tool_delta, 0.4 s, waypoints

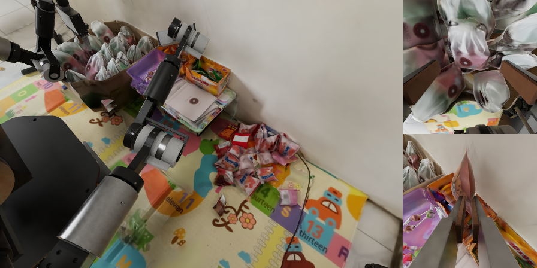R -97 520 787, -6 63 77, 98 -13 18, 7. L -574 604 870, -2 100 -3, 72 -1 -69, 74. Camera 916, 0 86 51, 100 0 0

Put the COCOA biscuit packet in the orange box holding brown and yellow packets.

R456493535499492505493
